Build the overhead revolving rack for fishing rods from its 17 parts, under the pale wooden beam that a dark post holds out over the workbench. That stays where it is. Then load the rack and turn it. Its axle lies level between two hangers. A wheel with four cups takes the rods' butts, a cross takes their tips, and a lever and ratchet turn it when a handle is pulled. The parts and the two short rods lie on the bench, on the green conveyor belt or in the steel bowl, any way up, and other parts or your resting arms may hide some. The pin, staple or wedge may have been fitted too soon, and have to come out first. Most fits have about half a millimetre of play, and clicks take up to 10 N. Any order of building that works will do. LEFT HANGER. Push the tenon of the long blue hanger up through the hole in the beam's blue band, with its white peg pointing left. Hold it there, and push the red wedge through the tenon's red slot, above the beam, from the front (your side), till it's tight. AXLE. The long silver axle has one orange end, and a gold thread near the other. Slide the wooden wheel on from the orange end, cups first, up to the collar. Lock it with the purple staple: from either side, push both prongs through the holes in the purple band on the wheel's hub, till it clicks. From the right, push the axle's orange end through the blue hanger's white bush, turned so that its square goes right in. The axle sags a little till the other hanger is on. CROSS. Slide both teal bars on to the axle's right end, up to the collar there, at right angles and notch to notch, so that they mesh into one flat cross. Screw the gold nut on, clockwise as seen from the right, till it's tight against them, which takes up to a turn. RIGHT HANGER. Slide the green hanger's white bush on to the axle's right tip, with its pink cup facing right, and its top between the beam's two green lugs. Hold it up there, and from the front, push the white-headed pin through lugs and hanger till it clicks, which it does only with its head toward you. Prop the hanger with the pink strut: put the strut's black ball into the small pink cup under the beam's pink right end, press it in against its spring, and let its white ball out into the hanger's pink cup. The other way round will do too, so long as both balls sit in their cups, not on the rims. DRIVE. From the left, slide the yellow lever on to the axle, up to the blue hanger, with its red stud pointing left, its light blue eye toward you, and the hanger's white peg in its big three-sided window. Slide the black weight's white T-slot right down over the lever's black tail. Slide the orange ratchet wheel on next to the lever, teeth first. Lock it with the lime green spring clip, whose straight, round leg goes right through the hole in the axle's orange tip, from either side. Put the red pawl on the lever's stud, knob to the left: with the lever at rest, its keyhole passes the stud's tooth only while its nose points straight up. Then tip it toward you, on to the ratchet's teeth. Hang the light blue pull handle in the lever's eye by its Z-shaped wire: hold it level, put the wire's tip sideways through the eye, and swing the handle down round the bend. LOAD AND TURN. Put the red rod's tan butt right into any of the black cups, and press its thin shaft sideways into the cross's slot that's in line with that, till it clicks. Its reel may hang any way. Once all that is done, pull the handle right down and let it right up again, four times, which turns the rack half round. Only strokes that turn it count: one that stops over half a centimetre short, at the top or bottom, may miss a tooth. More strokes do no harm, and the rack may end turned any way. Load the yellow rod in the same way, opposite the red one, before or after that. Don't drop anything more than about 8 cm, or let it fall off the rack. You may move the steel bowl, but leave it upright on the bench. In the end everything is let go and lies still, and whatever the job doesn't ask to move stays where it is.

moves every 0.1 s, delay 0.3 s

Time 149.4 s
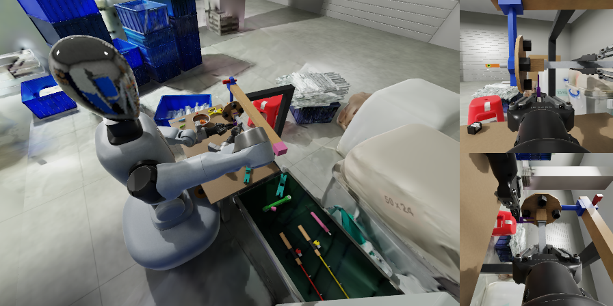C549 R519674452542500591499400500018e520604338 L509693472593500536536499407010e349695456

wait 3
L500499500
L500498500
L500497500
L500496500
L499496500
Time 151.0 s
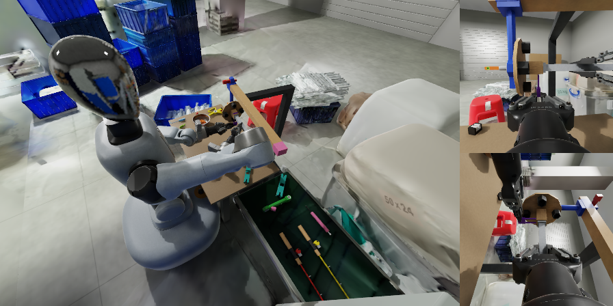C549 R519674452542500591499400500018e520604338 L509691472593501536536499407010e350696456

L500483502502500497491
L500480502502500497491
L500478502501500497491
L501476501501500496491
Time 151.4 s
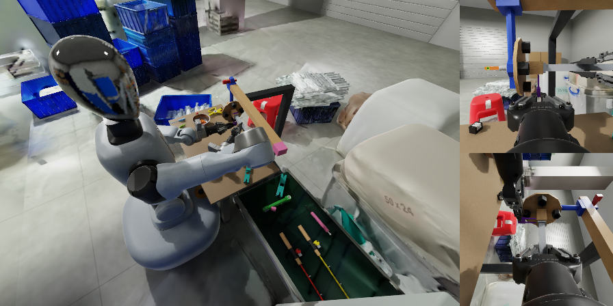C549 R519674452542500591499400500018e520604338 L509691471593503536536499407010e350695456

L501473502502500496491
L501471502502500495491
L501469502502500494491
L500500500500500500491
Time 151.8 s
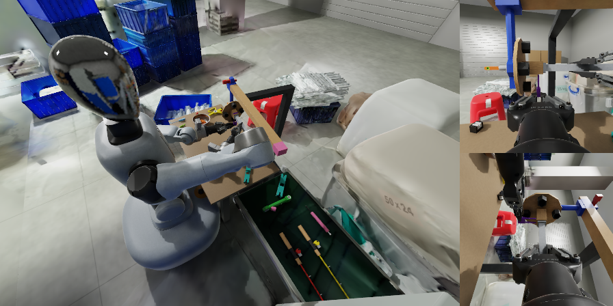C549 R519674452542500591499400500018e520604338 L509691471593505536536499407010e350695457

hold
L500496500
L500496500
L500498500
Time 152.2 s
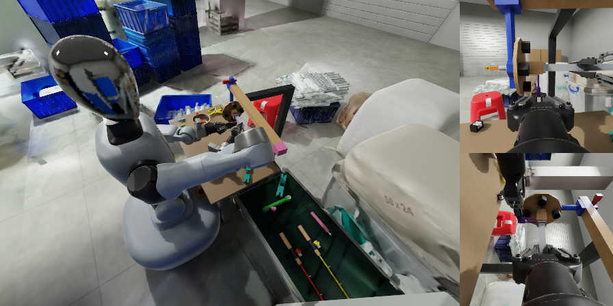C549 R519674452542500591499400500018e520604338 L509691471593506536536499407010e350695457

L500500500
hold
L500502500
L500503500
L500503500
L500502500
hold
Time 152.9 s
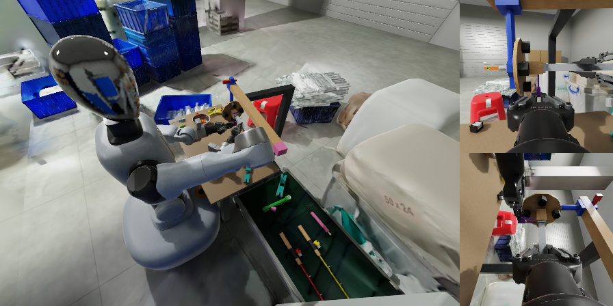C549 R519674452542500591499400500018e520604338 L509691471593505536536499407010e350695457

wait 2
L501501501500500498491
L501501502501500497491
L501503502502500497491
L501501502502500496491
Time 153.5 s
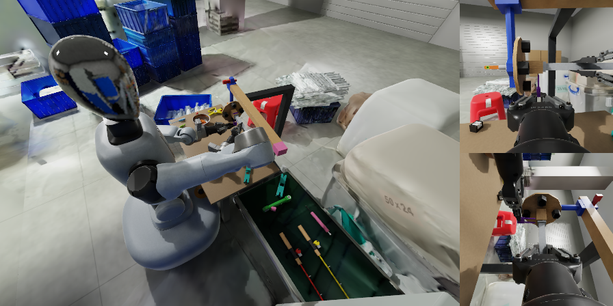C549 R519674452542500591499400500018e520604338 L509691471593504536536499407010e350695457

L501502501
hold
hold
hold
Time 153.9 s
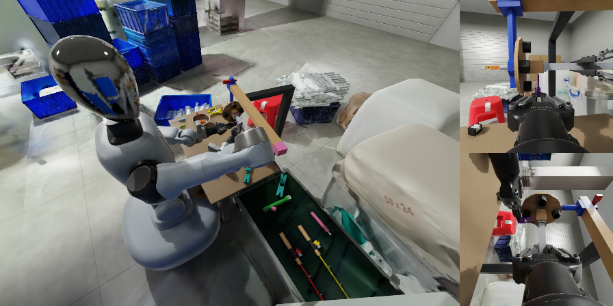C549 R519674452542500591499400500018e520604338 L509692472593499536536500407010e350695456

hold
hold
hold
L500498500
L500498500
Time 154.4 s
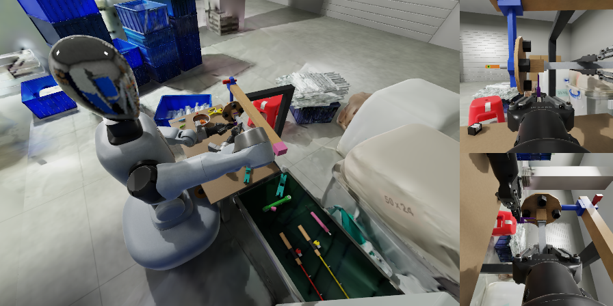C549 R519674452542500591499400500018e520604338 L509692472593499536536500407010e350695456

L500497500
L500496500
L500495500
L499495501
L499494501
L500493502
L500491502
L500488502
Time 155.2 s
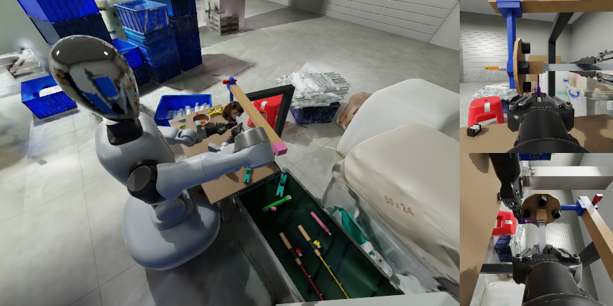C549 R519674452542500591499400500018e520604338 L509691472593499536536499407010e350695456

L500486502
L500484502
L500481502501499497491
L500479502501499497491
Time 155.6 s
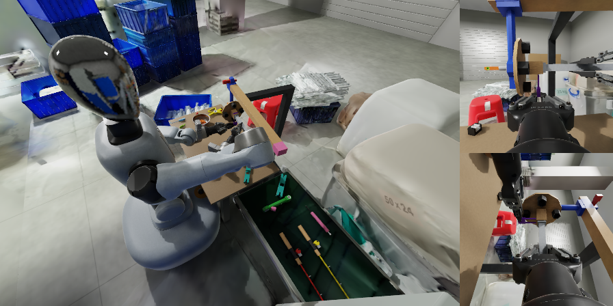C549 R519674452542500591499400500018e520604338 L509691472593501536536499407010e350695456

L500477502501500496491
L501474502501500496491
L501472502502500496491
L501470502502500494491
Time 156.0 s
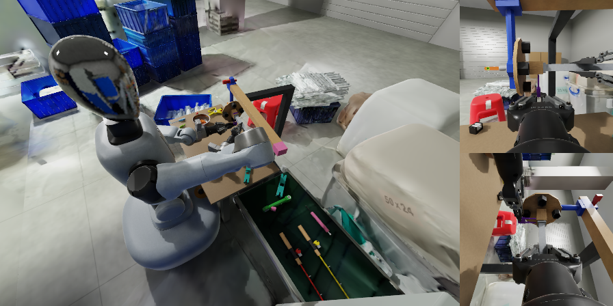C549 R519674452542500591499400500018e520604338 L509691471593503536536499407010e350695456

L500500500500500500491
hold
L500496500
L500496500
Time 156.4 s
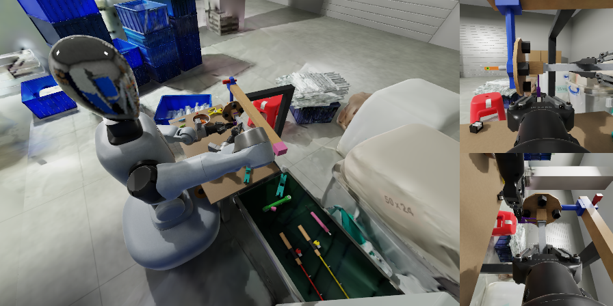C549 R519674452542500591499400500018e520604338 L509691471593504536536499407010e350695457

L500498500
L500500500
hold
L500501501
L500503500
L500503500
L500502500
hold
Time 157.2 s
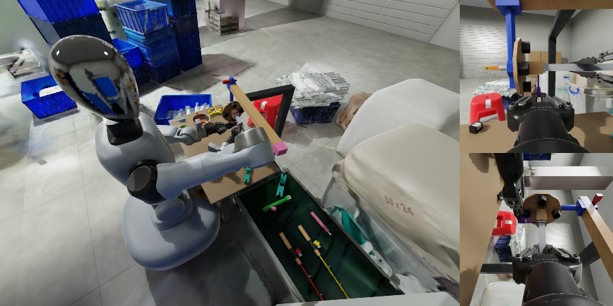C549 R519674452542500591499400500018e520604338 L509691472593503536536499407010e350695457

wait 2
L500500501501500499491
L500500502501500497491
L501502502501500497491
L501502502502499497491
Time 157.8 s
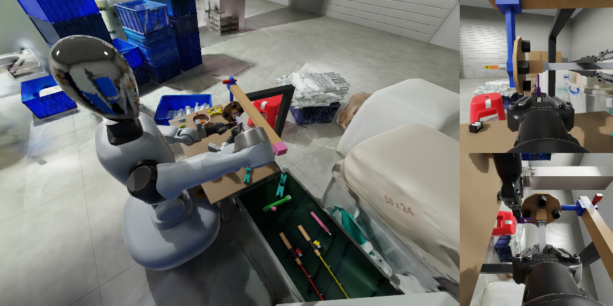C549 R519674452542500591499400500018e520604338 L509692472593503536536499407010e350695456

hold
hold
hold
hold
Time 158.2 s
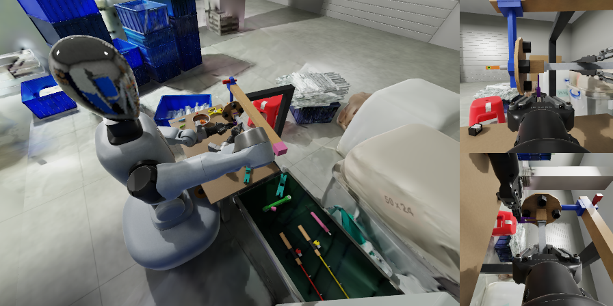C549 R519674452542500591499400500018e520604338 L509692472593499537537500407010e350696456

L500498500
L500497500
L500497500
L500496500
L500496500
L500496500
L500494500
